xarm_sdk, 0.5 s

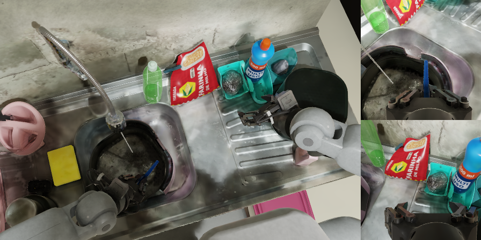R 418 -264 175, 53 15 -83, 30 -95 2, 89. L 312 99 83, 34 -43 -84, -78 -62 0, 11. Camera 123 40 1238, 28 -8 -96, -28 -96 0
right.set_servo_cartesian([418.0, -264.4, 174.8, 178.8, -33.6, 18.2])
right.set_gripper_position(843)
left.set_servo_cartesian([312.3, 98.9, 83.0, -179.7, -33.4, -51.9])
left.set_gripper_position(109)

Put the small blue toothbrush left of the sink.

right.set_servo_cartesian([409.4, -112.5, 119.1, 180.2, -26.6, 16.1])
right.set_gripper_position(850)
left.set_servo_cartesian([304.4, 243.0, 71.9, -180.1, -33.2, -21.1])
left.set_gripper_position(0)
